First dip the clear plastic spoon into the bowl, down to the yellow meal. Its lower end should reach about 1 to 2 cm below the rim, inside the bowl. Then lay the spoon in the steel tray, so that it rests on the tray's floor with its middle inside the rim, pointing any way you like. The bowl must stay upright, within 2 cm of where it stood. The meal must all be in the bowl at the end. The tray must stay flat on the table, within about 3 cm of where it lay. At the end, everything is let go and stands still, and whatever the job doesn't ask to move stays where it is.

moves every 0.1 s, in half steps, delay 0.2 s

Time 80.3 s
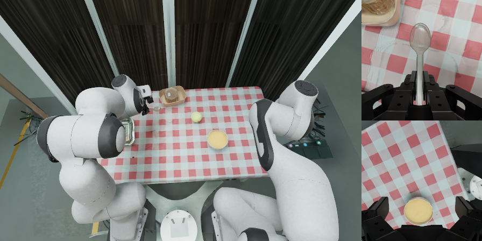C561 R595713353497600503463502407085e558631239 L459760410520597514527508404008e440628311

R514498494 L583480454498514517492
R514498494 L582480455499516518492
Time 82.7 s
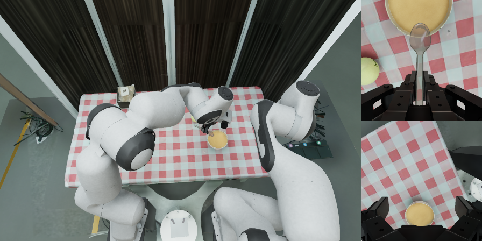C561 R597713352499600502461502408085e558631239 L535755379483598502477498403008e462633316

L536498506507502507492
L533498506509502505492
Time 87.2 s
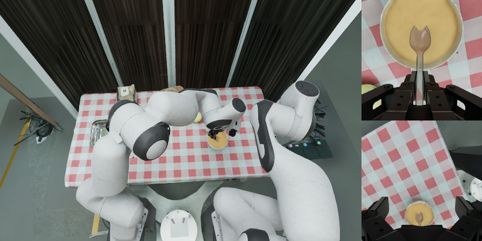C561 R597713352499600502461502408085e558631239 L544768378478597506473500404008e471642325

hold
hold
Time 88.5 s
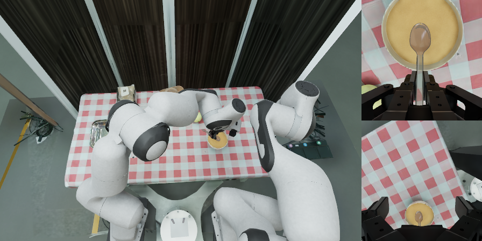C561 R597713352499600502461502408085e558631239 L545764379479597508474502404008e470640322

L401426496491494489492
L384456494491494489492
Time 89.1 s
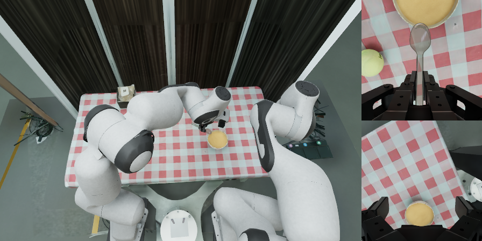C561 R597713352499600502461502408085e558631239 L526754381484599505480502402008e459631312

L408500494494496486492
L406496495495496485492
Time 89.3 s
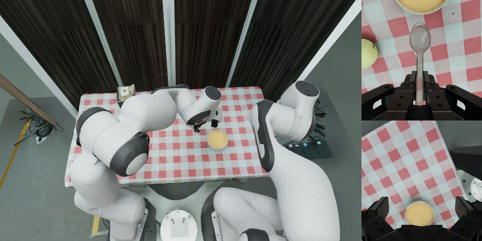C561 R597713352499600502461502408085e558631239 L518756381488599503482501402008e456629308

L409494495497496486492
L408496497497496486492
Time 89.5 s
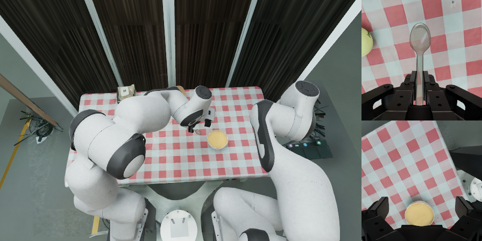C561 R597713352499600502461502408085e558631239 L511757381491600502484500401008e454627306

L407496498498496487492
L411496497498496487492
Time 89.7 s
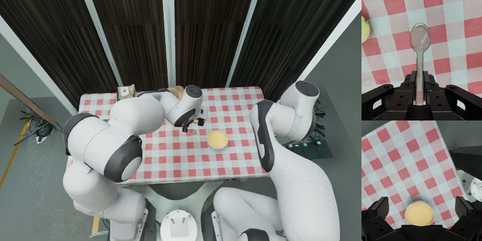C561 R597713352499600502461502408085e558631239 L503757382493600501486500401008e452626303

L409498498498496485492
L409498498498496485492
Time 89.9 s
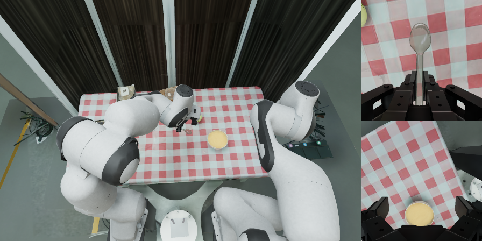C561 R597713352499600502461502408085e558631239 L496758382495600500487500401008e450625300

L412498501499496486492
L411498502499496486492
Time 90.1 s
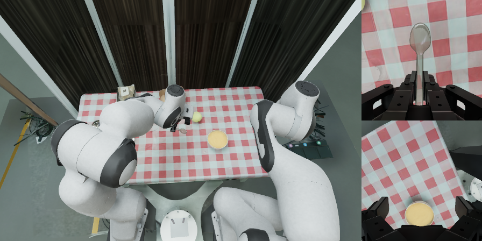C561 R597713352499600502461502408085e558631239 L491758382498600500489500401008e449625299

L412498501499496486492
L417498502499496486492
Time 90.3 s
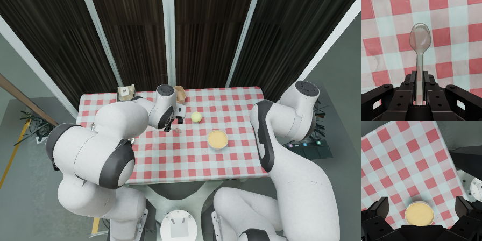C561 R597713352499600502461502408085e558631239 L482759383501600500491500400008e447624297

L414498502499496486492
L412498504501496484492
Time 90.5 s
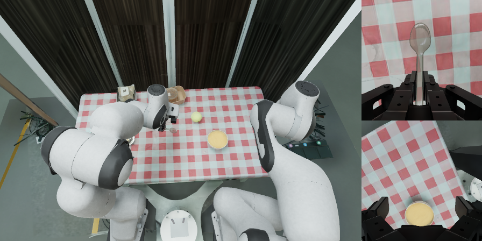C561 R597713352499600502461502408085e558631239 L475759383504600499493499400008e446624296

L417498505501496484492
L414498505501496484492
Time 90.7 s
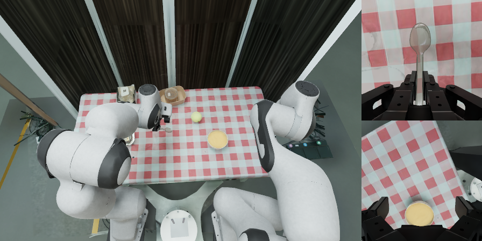C561 R597713352499600502461502408085e558631239 L469760384506600499494499400008e445624296

L414498505502496486492
L418498506502498486492
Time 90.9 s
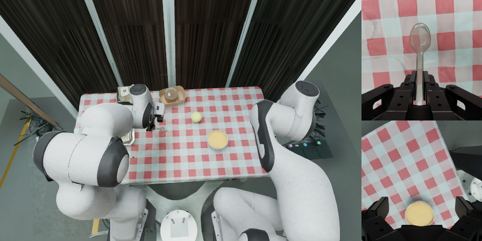C561 R597713352499600502461502408085e558631239 L460760384509600499497499400008e443624295

L418500506502496486492
L418500506502496486492
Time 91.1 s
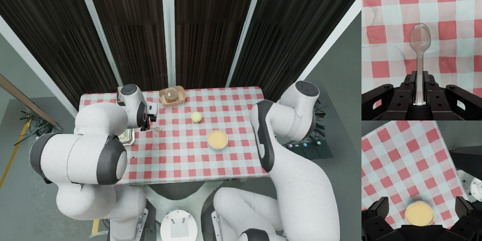C561 R597713352499600502461502408085e558631239 L455761384511599499498499400008e442624296

L420500508501496484492
L418502509501496484492
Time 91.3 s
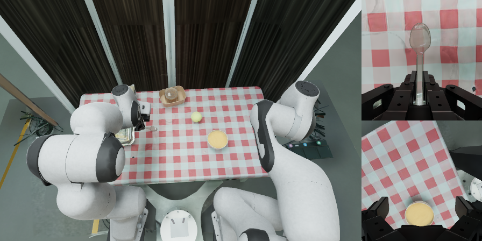C561 R597713352499600502461502408085e558631239 L446761385514599500500500400008e440624296

L418504509499498483492
L423506510499498483492
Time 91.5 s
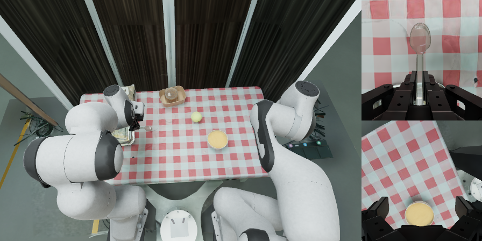C561 R597713352499600502461502408085e558631239 L439761385516599501502501400008e439624296

L421510515499498483492
L419510520498496482492
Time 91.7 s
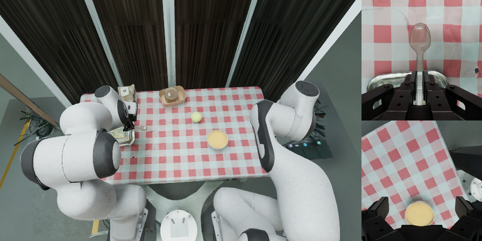C561 R597713352499600502461502408085e558631239 L434761384518598502503501400008e438624296

L420512525498496482492
L418514528498498482492
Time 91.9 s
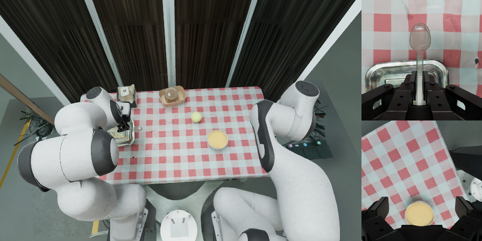C561 R597713352499600502461502408085e558631239 L425762384521598502506501400008e436624297

L416516532499498480492
L419518532501498482492
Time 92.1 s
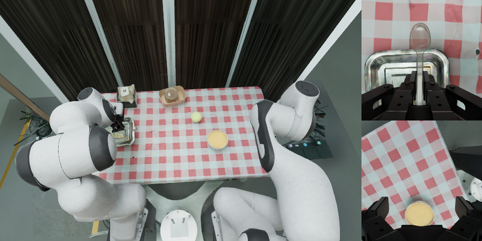C561 R597713352499600502461502408085e558631239 L420762384523597502507501400008e435624299

L422530532501498482492
L425544531501496482492
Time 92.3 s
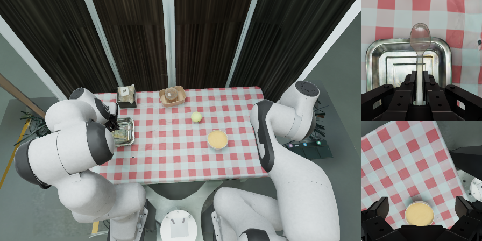C561 R597713352499600502461502408085e558631239 L412763385526597503509500400008e432625302

L432552530501498482492
L446568529501498482492
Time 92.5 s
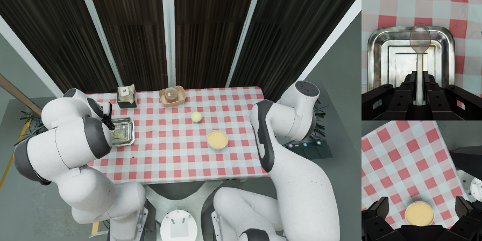C561 R597713352499600502461502408085e558631239 L406765385528596503511500401008e430627306

L460574529502498483492
L479564529502500483492
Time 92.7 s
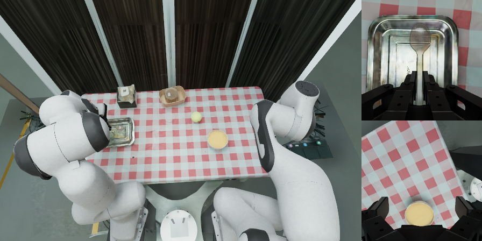C561 R597713352499600502461502408085e558631239 L402768385530595504512500401008e428628309

L490558529504502487492
L497550530504502490492
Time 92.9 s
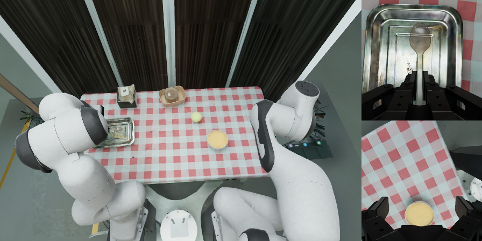C561 R597713352499600502461502408085e558631239 L399774385532595503514499401008e425631314

L500544530505502491492
L501540528507502493492
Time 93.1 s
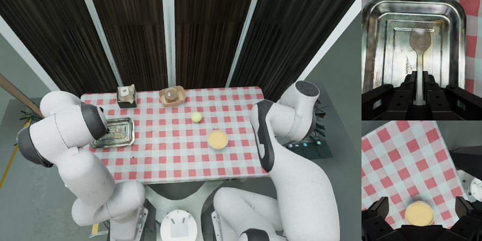C561 R597713352499600502461502408085e558631239 L398778385534594502514498401008e424633318

L503530530507502493492
L503526530507502493492
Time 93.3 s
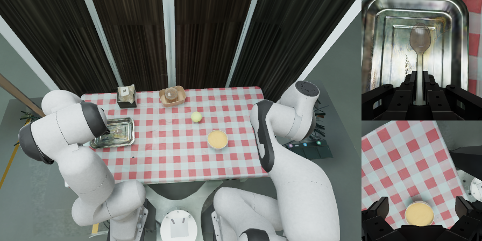C561 R597713352499600502461502408085e558631239 L398780385534594502514497401008e423634320

L503524530507502493492
L503524530508502494492
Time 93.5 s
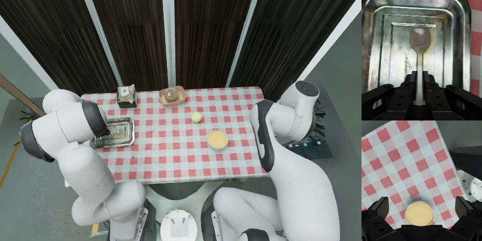C561 R597713352499600502461502408085e558631239 L398782385534594502514497401008e423635321

L504524528508502494492
L504526528508502494492
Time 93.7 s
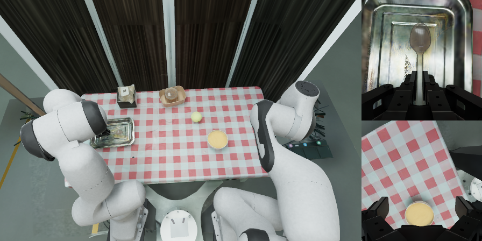C561 R597713352499600502461502408085e558631239 L398783386534594502514497401008e422635322

L505526527507502493492
L504522528507502493492
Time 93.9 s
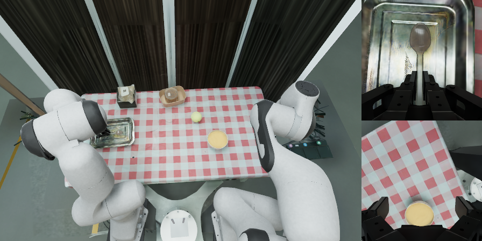C561 R597713352499600502461502408085e558631239 L398784386534594502514498401008e422636323

L504518528507502493492
L503512530508502494492
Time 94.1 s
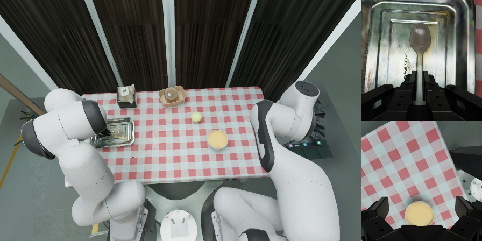C561 R597713352499600502461502408085e558631239 L398785385535594502514497401008e422636323

L504510528508502494492
L504508528508502494492
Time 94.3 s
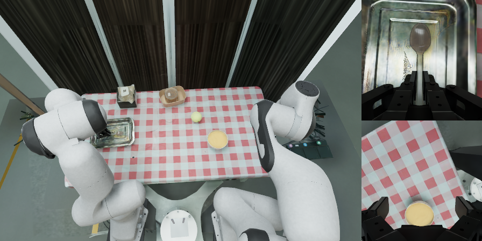C561 R597713352499600502461502408085e558631239 L398785386535594503514498401008e422637324

L504508522505502494492
L501508514
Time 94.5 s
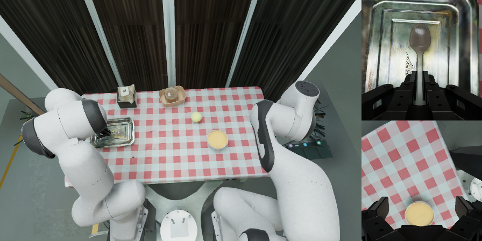C561 R597713352499600502461502408085e558631239 L399785387536593504514499401008e421637324

L500506508
hold
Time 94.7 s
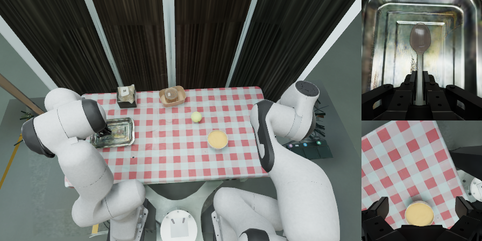C561 R597713352499600502461502408085e558631239 L398787389537593505513500401008e420638326

L503498500
L504494498
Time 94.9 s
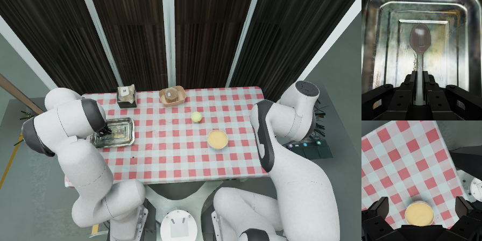C561 R597713352499600502461502408085e558631239 L398787389537593505513500401008e420639326

L504492496
L503494497
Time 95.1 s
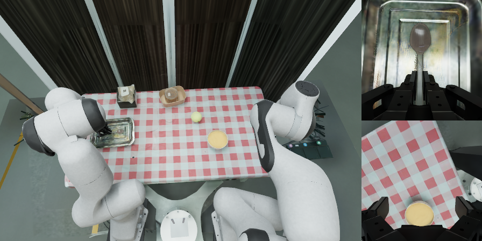C561 R597713352499600502461502408085e558631239 L398787389537593505513500401008e420639326

L503494497
L500494497
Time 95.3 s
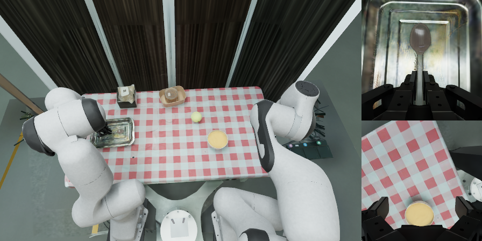C561 R597713352499600502461502408085e558631239 L399787389538593505513500401008e420639326

L500494497
L500494497
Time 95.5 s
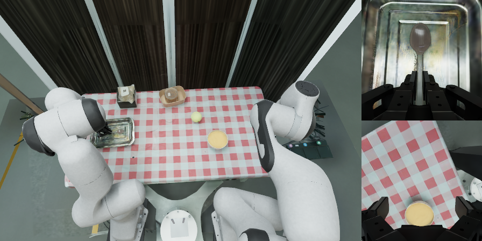C561 R597713352499600502461502408085e558631239 L399787389538592505513500401008e420639326

L500494497
L500494497501500501522
L500494497501500501522
L501496496499500501522
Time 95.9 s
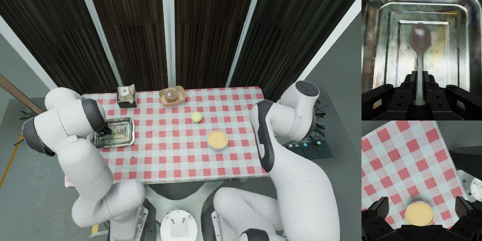C561 R597713352499600502461502408085e558631239 L399787390538592505513500401013e420639326

L501498496499500501511
L501500493
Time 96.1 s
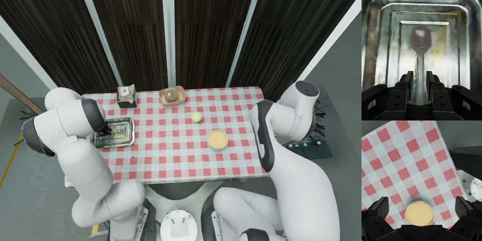C561 R597713352499600502461502408085e558631239 L398786390538593505513501401029e420639326

L501502493
L501502493
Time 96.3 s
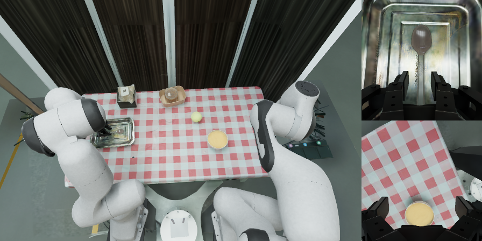C561 R597713352499600502461502408085e558631239 L399786390538592505513501401029e420638326

L501500496
hold
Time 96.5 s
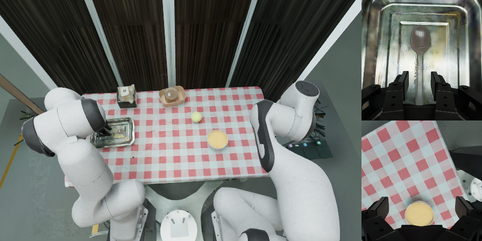C561 R597713352499600502461502408085e558631239 L399786389538592505513500401029e420638326

hold
hold
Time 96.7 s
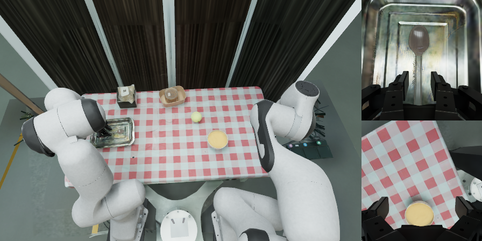C561 R597713352499600502461502408085e558631239 L399786389538592505513500401029e420638326

L499488501499500501508
L500476500499500501508
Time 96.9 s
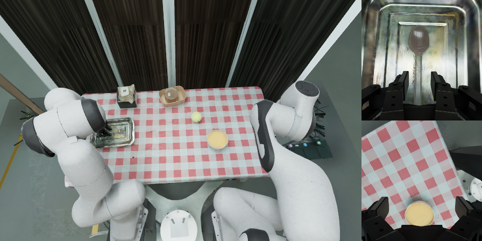C561 R597713352499600502461502408085e558631239 L399786389538592505513500401030e420638325

L500440500499500501523
L503406497499500501516
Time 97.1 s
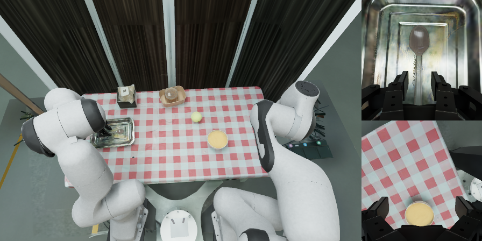C561 R597713352499600502461502408085e558631239 L398785389537593505513501401038e420637324

L503374497499500501530
L504354496500500500519
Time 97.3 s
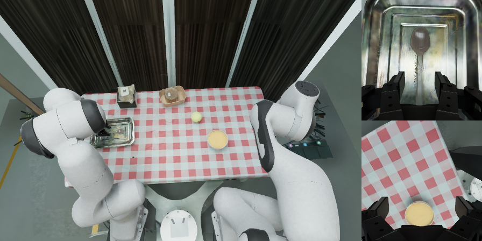C561 R597713352499600502461502408085e558631239 L398779390537593505513500401052e422635321

L505364491500500500531
L505382491500500500520
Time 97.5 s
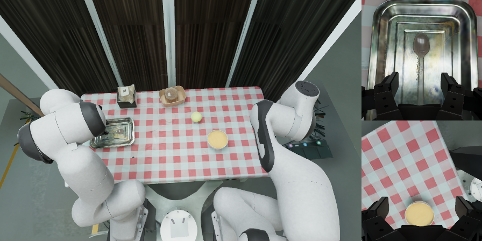C561 R597713352499600502461502408085e558631239 L398771390537593505513501401065e424632316

L504420490497500500516
L504452490
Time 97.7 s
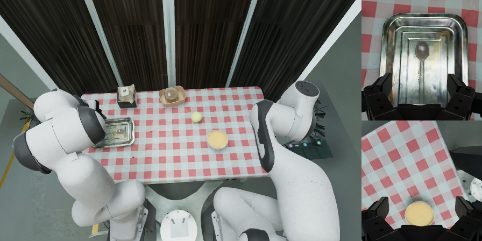C561 R597713352499600502461502408085e558631239 L398760390538592506513502401080e426628309

L503482494
L501500496
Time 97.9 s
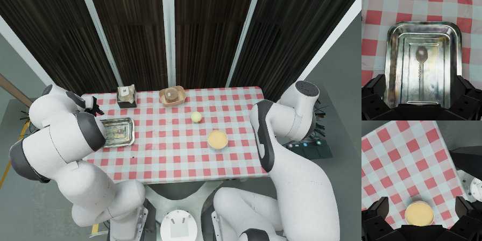C561 R597713352499600502461502408085e558631239 L399754390538592507513502401085e428627304

L500508497
L499508499
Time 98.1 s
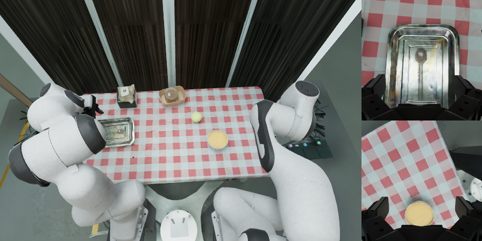C561 R597713352499600502461502408085e558631239 L399753389538592507513502401085e428626303

L497506500
L497506500
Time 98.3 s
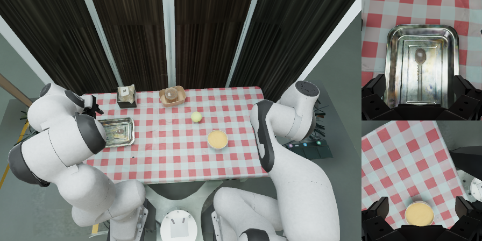C561 R597713352499600502461502408085e558631239 L399753389538592506513502401085e428626303

L497506500
L497504503
